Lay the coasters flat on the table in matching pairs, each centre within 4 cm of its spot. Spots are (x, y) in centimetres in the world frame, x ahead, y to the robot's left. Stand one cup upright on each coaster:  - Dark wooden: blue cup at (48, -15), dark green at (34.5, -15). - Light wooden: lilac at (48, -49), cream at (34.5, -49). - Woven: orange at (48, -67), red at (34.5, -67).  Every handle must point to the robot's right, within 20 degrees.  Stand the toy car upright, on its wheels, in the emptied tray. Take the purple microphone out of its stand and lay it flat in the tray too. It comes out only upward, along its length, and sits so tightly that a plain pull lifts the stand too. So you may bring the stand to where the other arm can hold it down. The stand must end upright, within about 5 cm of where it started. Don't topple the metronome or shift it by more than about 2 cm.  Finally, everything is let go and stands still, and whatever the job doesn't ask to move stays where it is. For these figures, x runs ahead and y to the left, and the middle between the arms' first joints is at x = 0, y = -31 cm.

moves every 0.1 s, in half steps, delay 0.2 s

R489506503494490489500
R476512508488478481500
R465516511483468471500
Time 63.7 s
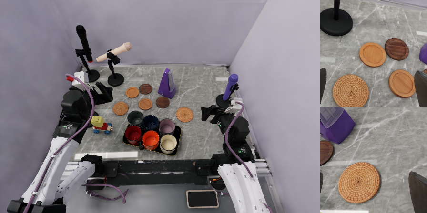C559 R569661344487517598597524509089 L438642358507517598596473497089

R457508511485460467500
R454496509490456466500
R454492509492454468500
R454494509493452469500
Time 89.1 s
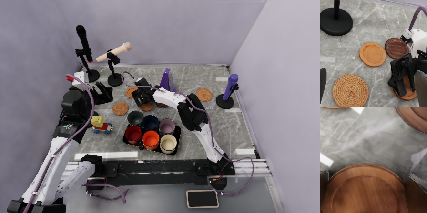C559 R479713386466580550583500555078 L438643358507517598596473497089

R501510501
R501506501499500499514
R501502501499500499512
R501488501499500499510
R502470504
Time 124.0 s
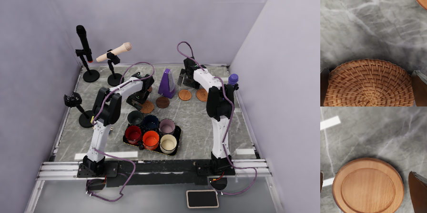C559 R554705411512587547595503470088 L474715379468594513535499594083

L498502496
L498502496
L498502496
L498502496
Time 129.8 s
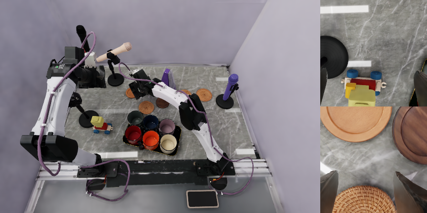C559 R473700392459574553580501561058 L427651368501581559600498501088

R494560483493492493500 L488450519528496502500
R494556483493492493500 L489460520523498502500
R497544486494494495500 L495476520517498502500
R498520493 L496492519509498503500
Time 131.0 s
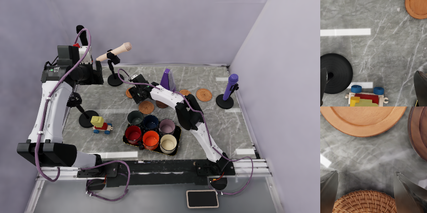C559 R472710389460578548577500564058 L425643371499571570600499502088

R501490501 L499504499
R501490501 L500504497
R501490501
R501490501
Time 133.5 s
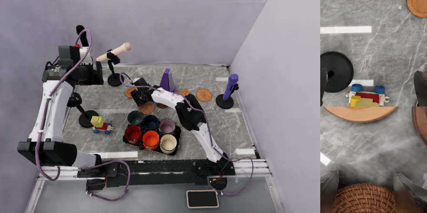C559 R476714386461579547577500564058 L425644371499572569600499502088

R532508454478492479500
R536512446474488478500
R538510445474482475500
R539506446474476475500
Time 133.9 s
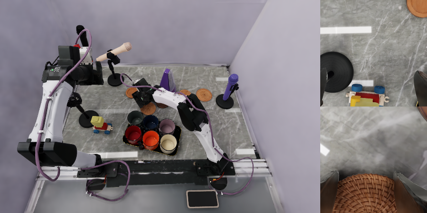C559 R480714382465584542576500565058 L425644370499572569600499502088

R544506448477470475500
R546506448478466477500
R552506447481462479500
R555506447484460482500
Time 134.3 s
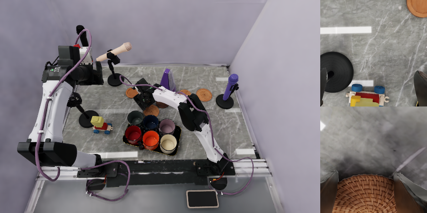C559 R484714375469590530568499573058 L425644370499572569600499502088

R562508448487458488500
R568508454490458490500
R571508462493456493500
R568506471496456496500
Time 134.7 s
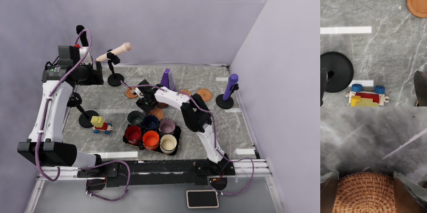C559 R492714367471594520554499584058 L425644370499572569600499502088

R566506477497456500500
R566506479499456501500
R569506485499464507500
R572506491500470511500
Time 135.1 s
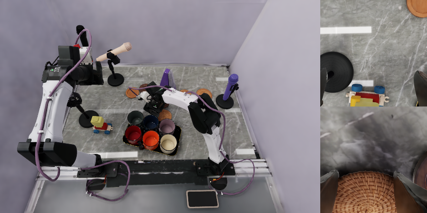C559 R503714363470595513537499593058 L425644370499572569600499502088

R573506495503478520500
R573506498507480528500
R569506496505476535500
R565504498507470539500
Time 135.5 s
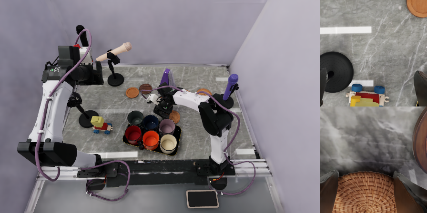C559 R517714360464593511528500596058 L425644370499572569600499502088

R559502495504458537500
R559504487504448531500
R557504483501446523500
R564510472495448514500
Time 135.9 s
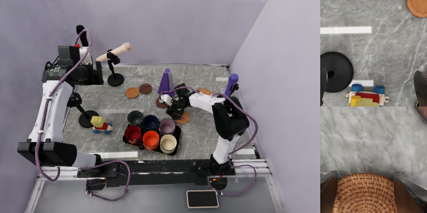C559 R530713361449586510517499599058 L425644370499572569600499502088

R571512468490460510500
R577512468488470507500
R578510475487480505500
R579510478487486505500
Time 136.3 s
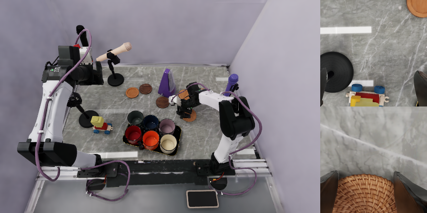C559 R542713362445583504500495600058 L425644370499572569600499502088

R576508481487488505500
R574506485486490506500
R546506486486490506500
R541508489486492503500
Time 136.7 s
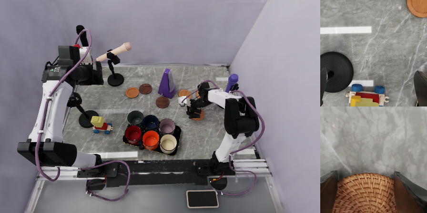C559 R556713362446584503497495600058 L425644370499572569600499502088

R536516485484492499500
R543520483481496496500
R535522483481498496500
R533522482481498494500
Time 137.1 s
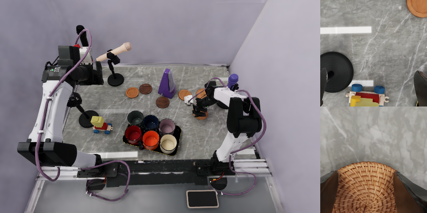C559 R562711364447584504494492600058 L425644370499572569600499502088

R526524481481498491500
R528522482483498489500
R528524485483500489500
R528522485483500489500
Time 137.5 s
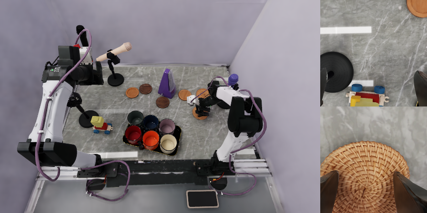C559 R567712364451587503493492599058 L425644370499572569600499502088

R528522485481500491500
R526522484483500492500
R524522484483500492500
R516524482481500496500
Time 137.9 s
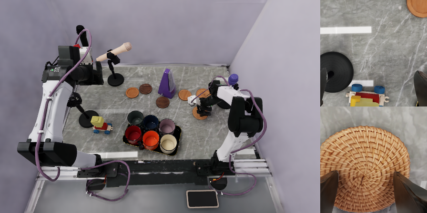C559 R570712365456589504493492599058 L425644370499572569600499502088

R511524480480500498500
R506522481480500501500
R505522480480502501500
R504522481482502502500
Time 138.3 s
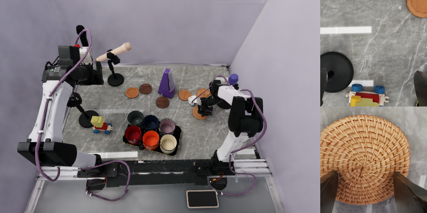C559 R572712365458591504493492599058 L425644370499572569600499502088

R502522480482502502500
R502522480484502502500
R501514484487500502500
R501514484490500502500
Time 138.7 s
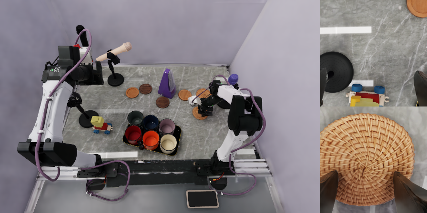C559 R572713364458591501493496600058 L425644370499572569600499502088

R501514484490500502500
R500512486494500500500
R500512486494500500500
R500512486
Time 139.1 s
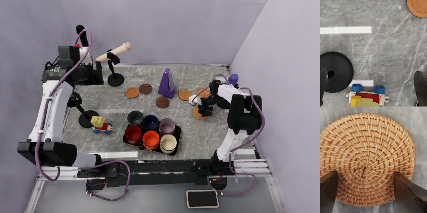C559 R572713364457590500494497600058 L425644370499572569600499502088

R500512486
R497500494496498499526
R493488502496498499526
R486482500499496499519
R482474502503494500500
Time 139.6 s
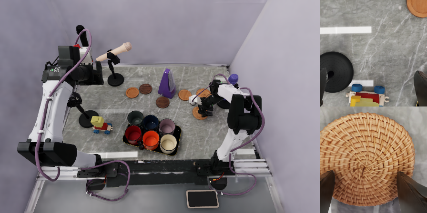C559 R572713364457590498494499600083 L425644370499572569600499502088

R477434504520492499500
R475392506534492499500
R472386507535494497500
R473400502528496499500
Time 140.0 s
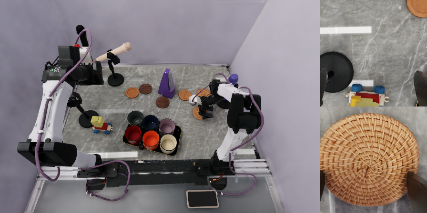C559 R572710364457590498493498600084 L425644370499572569600499502088

R456442492511502502500
R437472485499506507500
R419474490495508511500
R408472493495510514500
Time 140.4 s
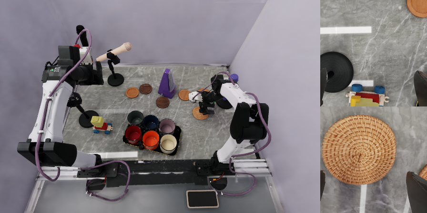C559 R567699364457590506491489599084 L425644370499572569600499502088

R425474501495510514500
R441478508498510511500
R459482514500510511500
R468490514500508508500
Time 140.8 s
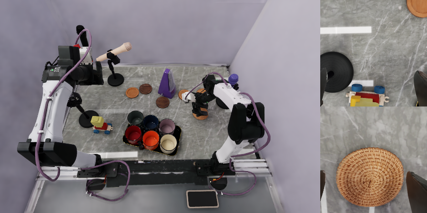C559 R558698361455589502494494600084 L425644370499572569600499502088

R471502517500508506500
R472512521500508503500
R480518525501508501500
R487518526504506501500
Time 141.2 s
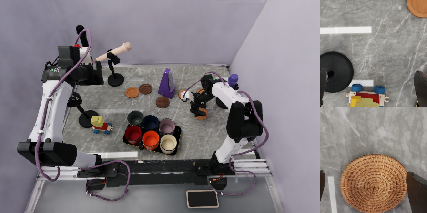C559 R557701361456590499498500600084 L425644370499572569600499502088

R491514530508506500500
R492512529511504500500
R494510527510504498500
R497510524510504498500
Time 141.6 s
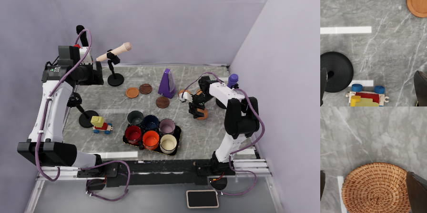C559 R557705361456590497500504600084 L425644370499572569600499502088

R498512520507504498500
R498512520508504500500
R498512517507504498500
R495508514508504500500
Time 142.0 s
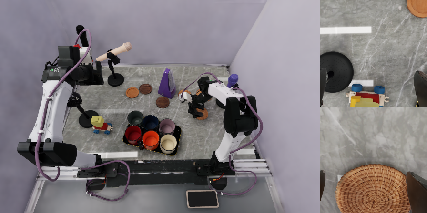C559 R557708362457590497501504600084 L425644370499572569600499502088

R493504513508504500500
R493500513508502500500
R493498513508502500500
R492496512508502500500
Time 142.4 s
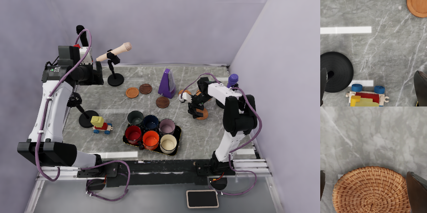C559 R557709363458591497502504600084 L425644370499572569600499502088

R492496512507502501500
R493496510507502501500
R496496507
R497496503
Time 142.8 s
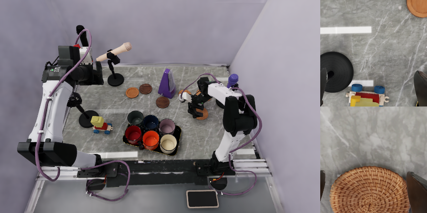C559 R557709364458591499503503600084 L425644370499572569600499502088

R497494503
R497492503
R499490501
R499490501
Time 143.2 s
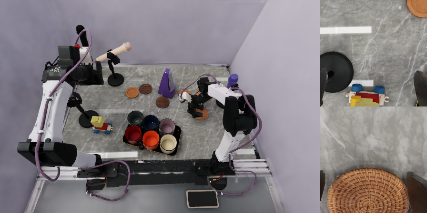C559 R557710364458591500504502600084 L425644370499572569600499502088

R499492501
R497492500
R497494500
hold
hold
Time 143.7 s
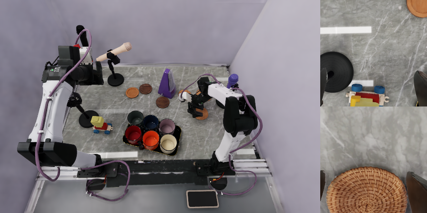C559 R557709365458591501504501600084 L425644370499572569600499502088

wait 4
R499510501
R496518502
R494520500
R496526499
R498532496
R500532497
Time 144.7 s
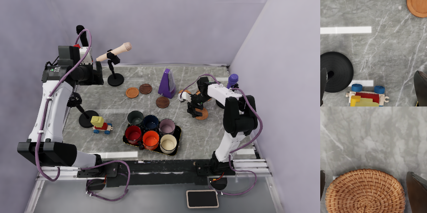C559 R556709365457590502503500600084 L425644370499572569600499502088

R503534497
R503534497
R505536494
R507538493493500499500
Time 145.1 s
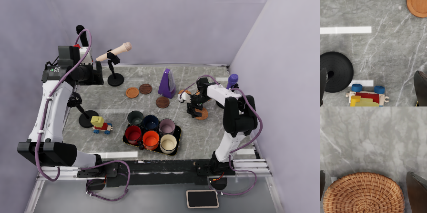C559 R556710365457590503503498600084 L425644370499572569600499502088

R507536493493500499500
R507534493493500499500
R507532493493500499500
R507530493493500499500
